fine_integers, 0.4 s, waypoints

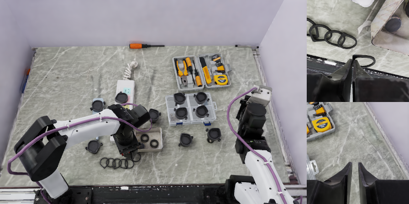R 304 -380 164, 88 -37 -29, -37 -93 7, 11. L 147 65 60, -1 -1 -100, 40 -92 0, 3. Camera -160 -4 976, 51 -2 -86, -1 -100 1
30449,-37995,16398,22880,-3796,16780,1060,14745,6507,6010,30687,6435,-168,280

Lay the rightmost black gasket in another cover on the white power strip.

30443,-37985,16381,22890,-3811,16786,991,20806,10356,9351,29501,10704,-463,0
